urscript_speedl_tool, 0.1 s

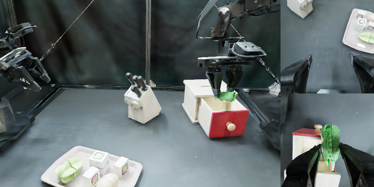R 240 262 605, 5 97 -25, -96 -2 -27, 30. L -285 235 619, 76 65 1, 2 -1 -100, 69. Camera 416, 0 40 92, 100 0 0

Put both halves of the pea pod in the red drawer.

speedl(in_tool([-0.050, -0.058, -0.020, -0.02, 0.11, 0.25]), a=5) # right
rq_move(185) # right
speedl(in_tool([0.000, 0.000, 0.000, 0.00, 0.00, 0.00]), a=5) # left
rq_move(0) # left
